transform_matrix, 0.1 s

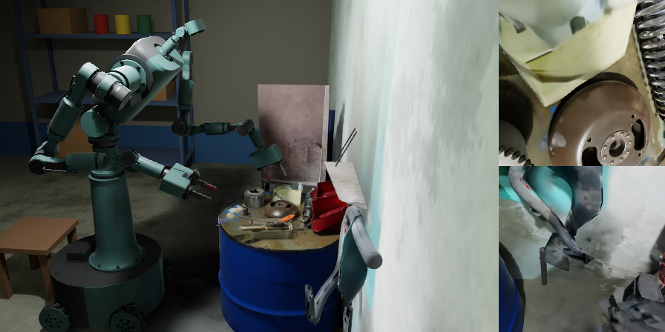R 317 -426 339, 92 -2 -38, -1 -100 3, 86. L 497 288 131, 49 -5 -87, 77 -44 46, 86. Camera 580 -1714 910, -10 93 -34, 99 10 0
right matrix: 0.382 -0.006 0.924 0.317 0.027 -0.999 -0.017 -0.426 0.924 0.032 -0.382 0.339; gripper: 0.086
left matrix: 0.407 0.774 0.486 0.497 0.896 -0.440 -0.050 0.288 0.175 0.456 -0.873 0.131; gripper: 0.086

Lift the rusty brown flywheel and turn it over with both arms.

right matrix: 0.381 -0.006 0.924 0.316 0.027 -0.999 -0.017 -0.427 0.924 0.031 -0.381 0.337
left matrix: 0.324 0.868 0.377 0.510 0.945 -0.313 -0.091 0.243 0.039 0.386 -0.922 0.141
